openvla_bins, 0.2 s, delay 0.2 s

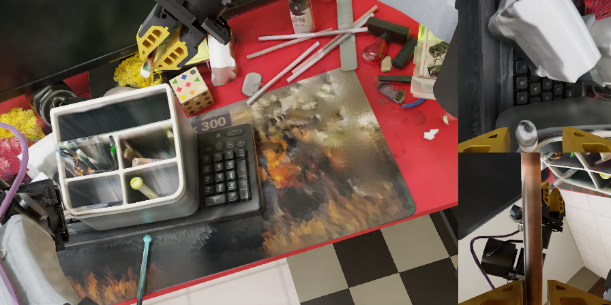R -93 -119 617, -66 64 40, 75 55 36, 10. L -267 93 742, -15 3 99, -22 -98 0, 27. Camera 735, -26 -47 -84

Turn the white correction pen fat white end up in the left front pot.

128 128 129 128 129 128 0 128 128 127 128 128 128 72
